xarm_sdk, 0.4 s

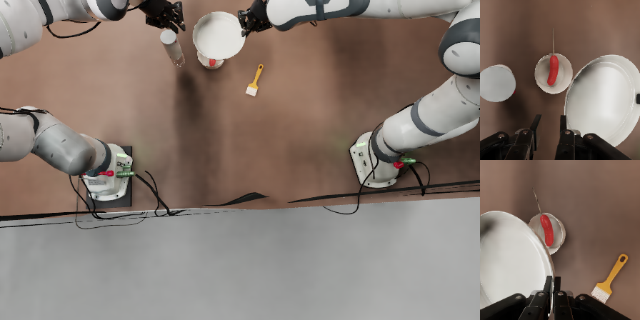R 389 -31 229, -2 44 -90, 2 -90 -44, 5. L 388 190 275, 1 -40 -92, 2 -92 40, 24. Camera -214 14 1116, 17 -1 -98, -5 -100 0
right.set_servo_cartesian([389.3, -31.0, 228.5, -154.1, 0.3, 1.4])
right.set_gripper_position(44)
left.set_servo_cartesian([387.7, 190.1, 274.8, 156.6, -0.2, 1.6])
left.set_gripper_position(236)

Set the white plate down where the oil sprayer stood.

right.set_servo_cartesian([390.1, -24.0, 231.0, -154.4, 0.1, 0.4])
right.set_gripper_position(2)
left.set_servo_cartesian([385.9, 183.3, 276.4, 154.7, -0.2, 1.0])
left.set_gripper_position(234)
